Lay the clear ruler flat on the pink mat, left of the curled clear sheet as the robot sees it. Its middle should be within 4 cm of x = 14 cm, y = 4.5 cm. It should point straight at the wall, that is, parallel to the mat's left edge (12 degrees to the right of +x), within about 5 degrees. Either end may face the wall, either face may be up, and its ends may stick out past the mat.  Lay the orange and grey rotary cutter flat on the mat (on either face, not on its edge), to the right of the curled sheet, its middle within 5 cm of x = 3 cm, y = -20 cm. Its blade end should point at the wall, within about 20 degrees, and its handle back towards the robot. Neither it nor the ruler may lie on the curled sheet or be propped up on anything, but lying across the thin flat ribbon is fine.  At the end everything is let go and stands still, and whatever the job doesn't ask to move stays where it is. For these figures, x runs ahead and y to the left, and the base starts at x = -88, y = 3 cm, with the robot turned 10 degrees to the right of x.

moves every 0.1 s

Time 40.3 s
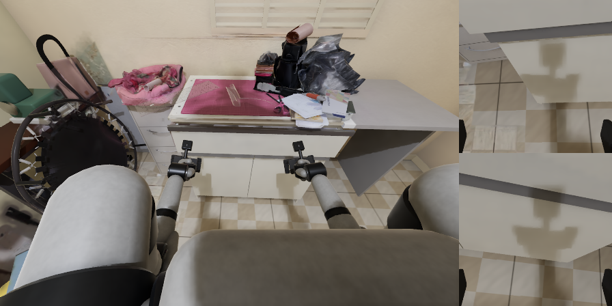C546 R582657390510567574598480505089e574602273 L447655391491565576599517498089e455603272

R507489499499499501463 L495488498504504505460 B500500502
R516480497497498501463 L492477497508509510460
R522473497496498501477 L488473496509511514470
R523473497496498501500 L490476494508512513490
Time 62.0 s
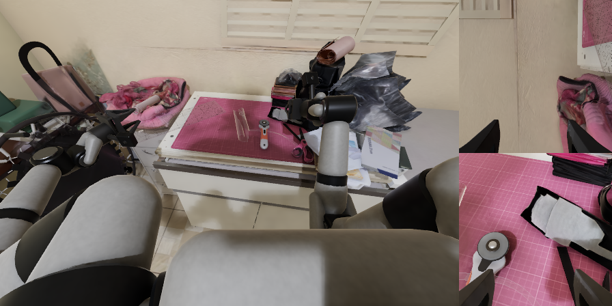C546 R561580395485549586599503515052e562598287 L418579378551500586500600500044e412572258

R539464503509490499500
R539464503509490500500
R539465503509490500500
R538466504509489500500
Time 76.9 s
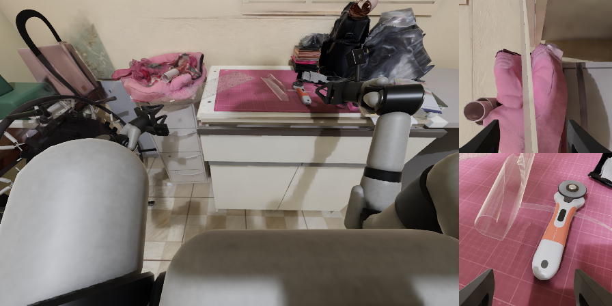C546 R581564396469535588594500534052e579592286 L432589403549501587499600500044e429579284

hold
hold
hold
hold
L500499500500500500460
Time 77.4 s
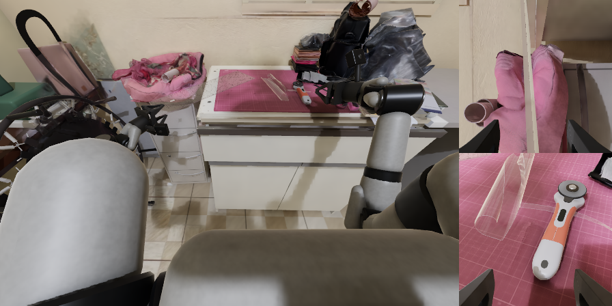C546 R581564396469535588594500534052e579592286 L432589403550501587499600500037e429579284

L500497500500500500460
L500495500500500500470
L499495499500500499491
L499498499
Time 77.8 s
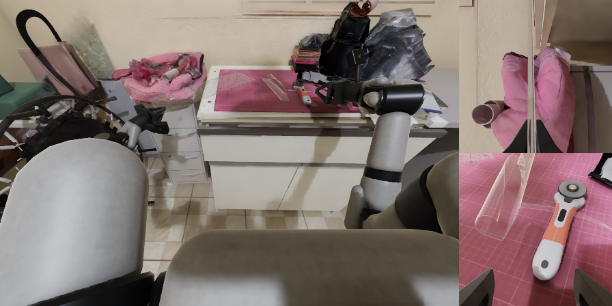C546 R581564396469535588594500534052e579592286 L433586404550499586500600501003e429580283

L498497500e503506498
L508493494500496500500e506522482
L517491488501493499497
L522494484502494497497
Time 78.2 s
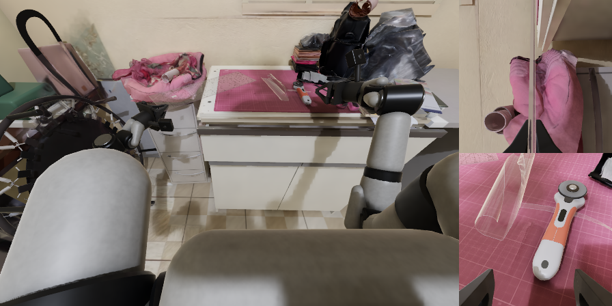C546 R581564396469535588594500534052e579592286 L438583401546501589498600500003e431586277

L516495486502495497497
L510491489502495498497
L505490494502497498497
L503491495502497498497
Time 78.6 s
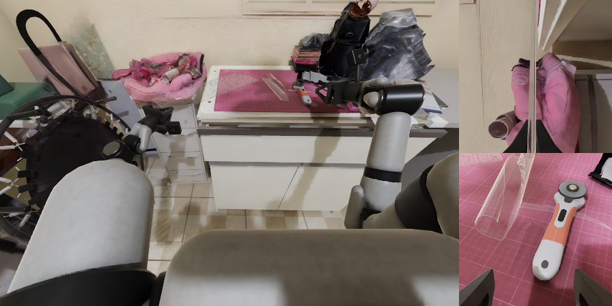C546 R581564396469535588594500534052e579592286 L443583398541500591499600500003e435593270

L503489495502496498497
L505488495503497498497
L505490496503498498497
L503491496503498498497
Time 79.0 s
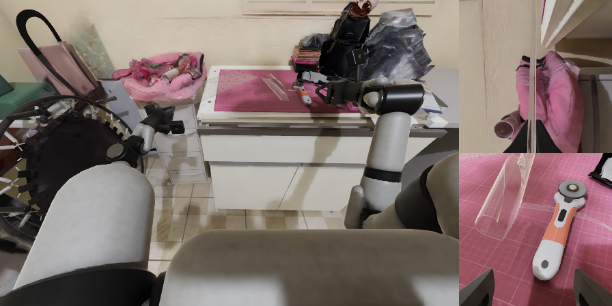C546 R581564396469535588594500534052e579592286 L446581396539499592500600501003e436596268

L503490495502498498497
L503490496502497499497
L501490497503498499497
L499492498503499499497
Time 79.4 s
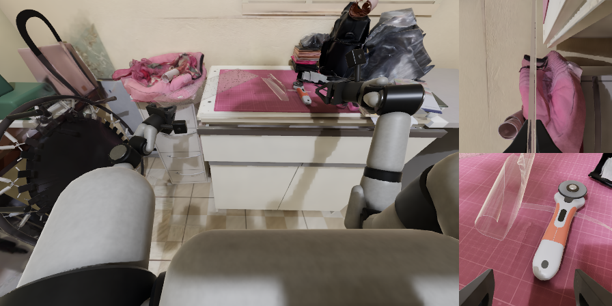C546 R581564396469535588594500534052e579592286 L447580395537499593500600501003e438597266

L499493499
L499492499
L498492499503499498497
L498492499503499498497
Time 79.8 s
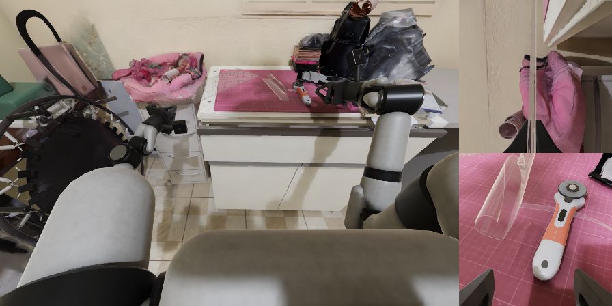C546 R581564396469535588594500534052e579592286 L447580395536499593500600502003e438597266

L498493499
L499496499
L500498499
hold
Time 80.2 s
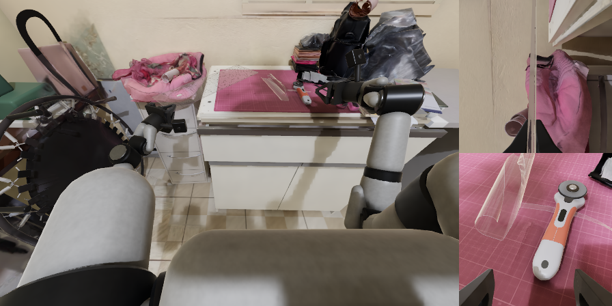C546 R581564396469535588594500534052e579592286 L447578395536496593501600504003e439598266

hold
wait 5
L514499497500496500497
L529498493500492500497
L538502492499492501497
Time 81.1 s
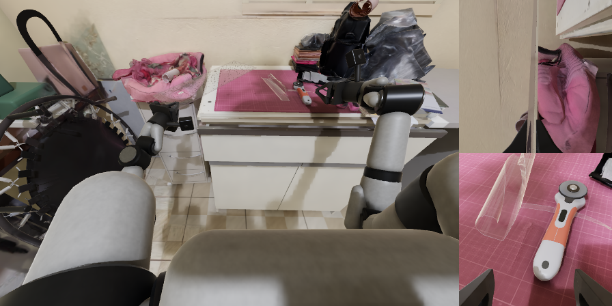C546 R581564396469535588594500534052e579592286 L453575393528494596501600506003e444601263

L537506492498492500497
L533506493498490500497
L533503493499490500497
L535503494499491501497
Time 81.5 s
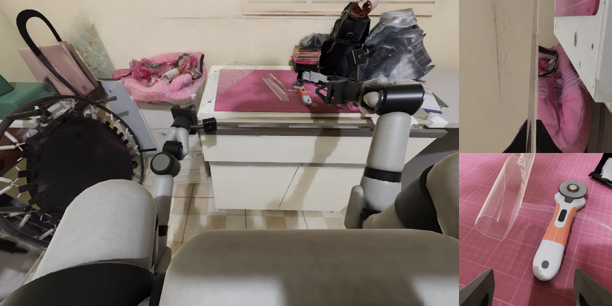C546 R581564396469535588594500534052e579592286 L467576390515495599501600505003e455607259

L534503496498490501497
L533503496499490500497
L534502496500491500497e521504502
L533503497500490501497e520502504
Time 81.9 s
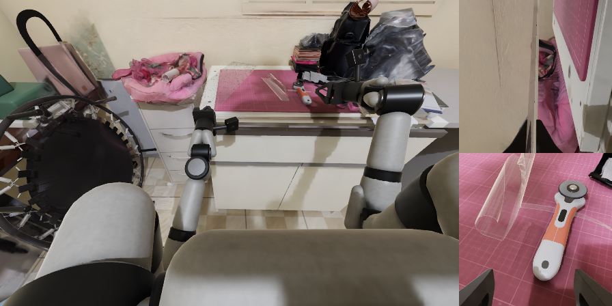C546 R581564396469535588594500534052e579592286 L481577388500495600501600505003e465609258

L533504498499491502497
L534502500499491501497
L535500501500490501497
L536501502500491501497
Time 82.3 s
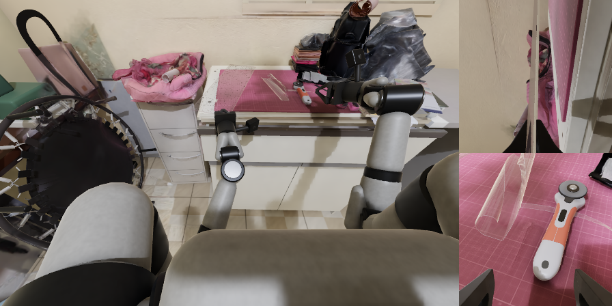C546 R581564396469535588594500534052e579592286 L493579388488496599500600504003e475609260

L536501502500491501497
L535500502501490501497e519491524
L536499502501491501497e515489527
L534497503501492503497
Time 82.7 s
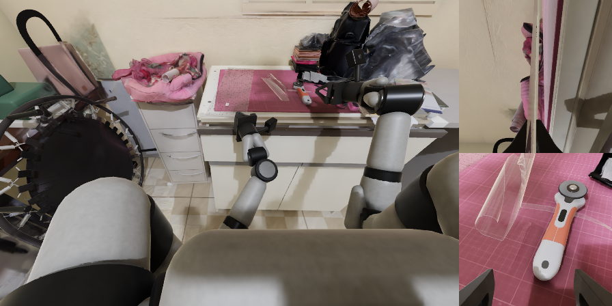C546 R581564396469535588594500534052e579592286 L508583388473498596500600503003e485605269

L530496502501492502497
L527497501501494501497e515487523
L522496500502495502497e506488524
L518496502502496502497
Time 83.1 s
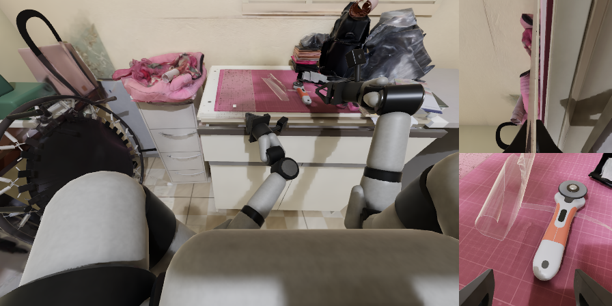C546 R581564396469535588594500534052e579592286 L516584389463498593499600502003e491600276

L513495501
L510497499501501501497e493495513
L507501499e487495515
L507503500500501503497
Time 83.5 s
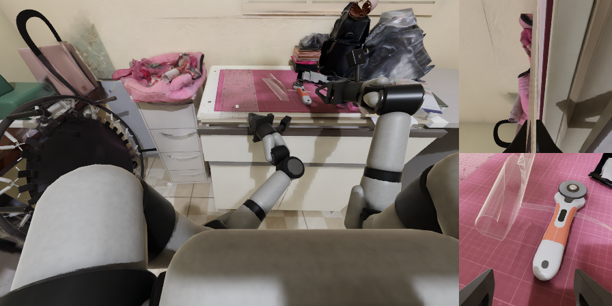C546 R581564396469535588594500534052e579592286 L518584389462498593501600502003e491598281

L506505499
L507507499499501502497e493496509
L507508499498501501497e491495511
L505508500498502502497
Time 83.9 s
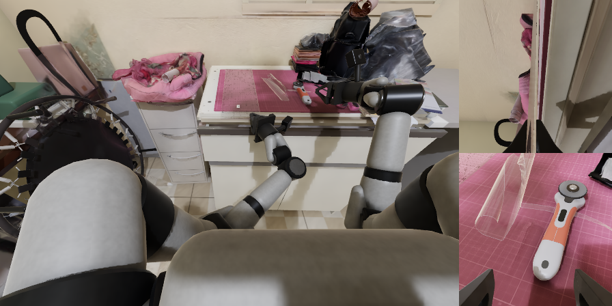C546 R581564396469535588594500534052e579592286 L519585389462497592501600503003e490596284

L503506499
L503507499
L503507499
L503507499
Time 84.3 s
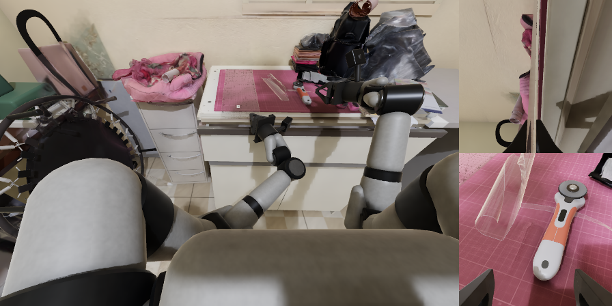C546 R581564396469535588594500534052e579592286 L519585389462497592500600503003e489596284

L503506499
L503505499
L502505499
L502504500
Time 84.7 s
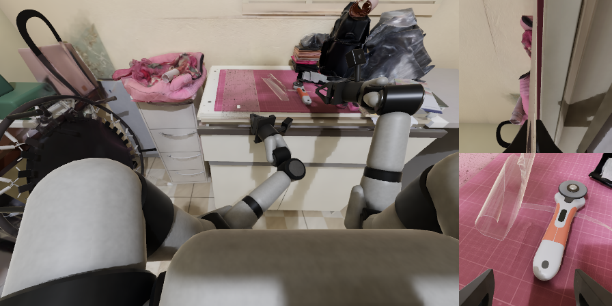C546 R581564396469535588594500534052e579592286 L520585389462497593499600503003e489596284

L501503500
L501503500
L501503500
L501503500
L501502500
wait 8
L500501500500500500525
L500502500500500500525
L499500500500500500519
L498498500
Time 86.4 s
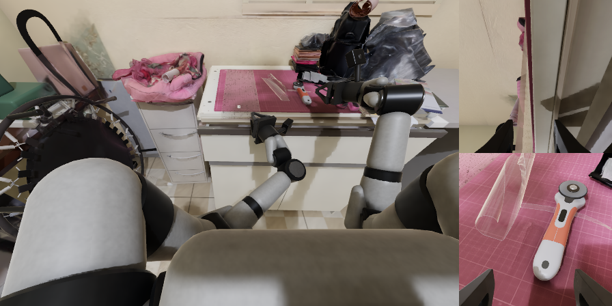C546 R581564396469535588594500534052e579592286 L520586389463498593499600501027e489596284

L499498500
L499498500
L499498500
L497499486500502499500
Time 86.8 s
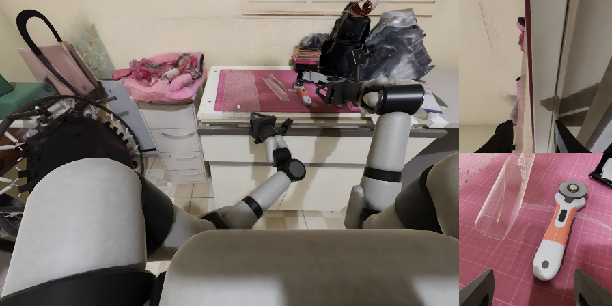C546 R581564396469535588594500534052e579592286 L520586388464498593499600502027e488597284

L495500471500504499500
L495504474499504501500
L492509476498503501500e474507490
L494505475499503500500e475506490
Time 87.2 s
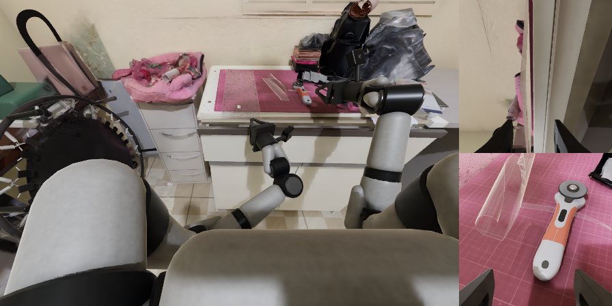C546 R581564396469535588594500534052e579592286 L519586377469500595500600500027e479600278

L496500475500504501500
L495501486
L495490485500504500500
L495479479499507500500
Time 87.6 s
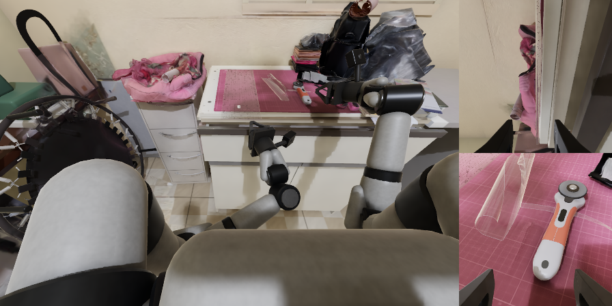C546 R581564397469534588594499534052e579592286 L517583370475499597501600501027e472601275

L496482485500505500500
L498495496
hold
hold
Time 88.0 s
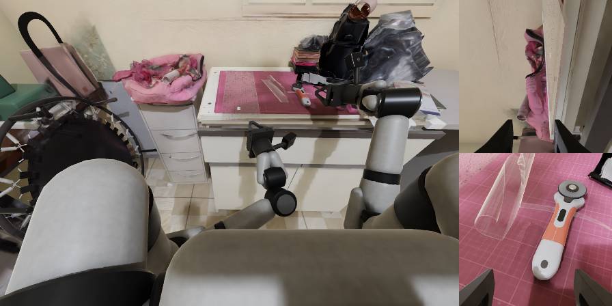C546 R581566396469535588594499534052e579593285 L516581367478499597500600501027e467602274

hold
hold
hold
hold
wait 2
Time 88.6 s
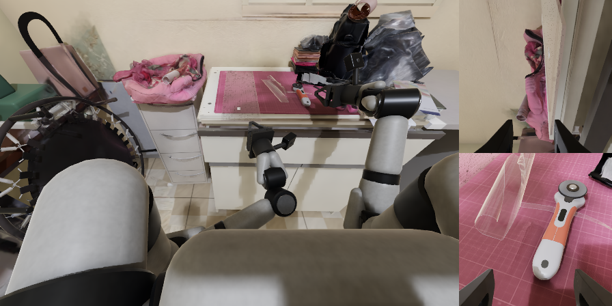C546 R581566396469535588594499534052e579593285 L517582367478499598500600501027e467602274

hold
hold
hold
hold
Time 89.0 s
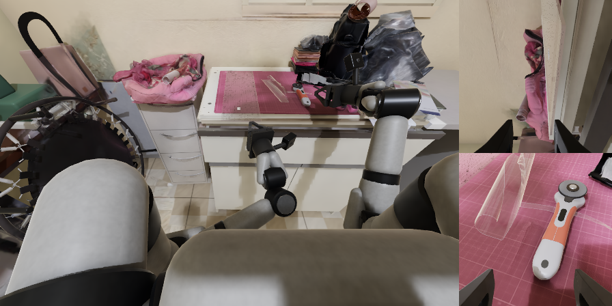C546 R581566396469535588594499534052e579593285 L517582367478499598500600501027e467602274

hold
hold
hold
hold
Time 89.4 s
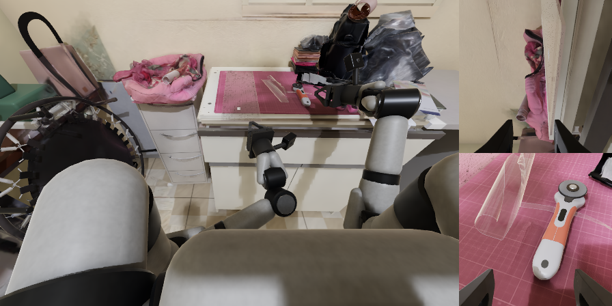C546 R581566396469535588594499534052e579593285 L517582367478499598500600501027e467602274

done
